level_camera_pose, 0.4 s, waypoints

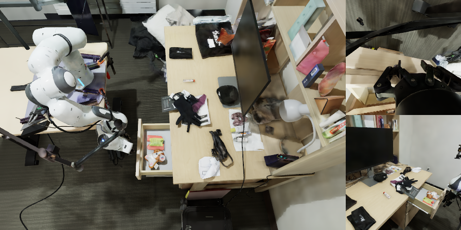R -248 1428 480, 29 93 24, -36 -13 92, 70. Camera 1275, 1 90 44, 100 -1 0
R438857370529593524464487592070

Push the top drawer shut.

R442857370528593524463488592070
